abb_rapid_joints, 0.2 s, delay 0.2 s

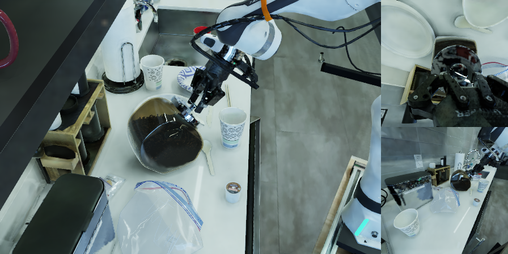R joints 31 -4 -36 -136 47 141 -98, 551 30 169, 31 47 -83, -84 55 0, 43. Camera 76 858 915, 38 -65 -66, -86 -51 0
MoveAbsJ [31.0,-3.7,-36.1,-136.3,47.0,141.0,-98.0], vmax, fine, tool0;
g_MoveTo 42.7;

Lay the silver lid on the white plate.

MoveAbsJ [28.6,-9.7,-36.6,-137.4,38.7,138.4,-93.1], vmax, fine, tool0;
g_MoveTo 2.4;
